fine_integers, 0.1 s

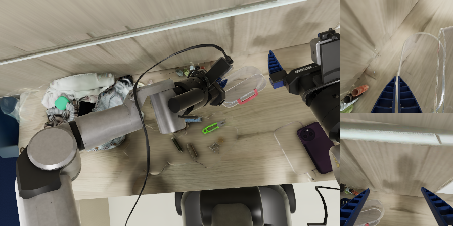R 444 -211 265, 83 14 -54, 17 -99 1, 102. L 436 -42 71, 30 -51 -80, -82 -57 6, 3. Camera 270 -37 863, 11 22 -97, -11 -97 -23
44398,-21122,26498,-26848,-2342,-14609,10220,43605,-4206,7057,24043,-12255,7458,346

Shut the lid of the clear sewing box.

44398,-21122,26498,-26848,-2342,-14609,10220,43691,-4223,6858,23976,-12158,7399,1616
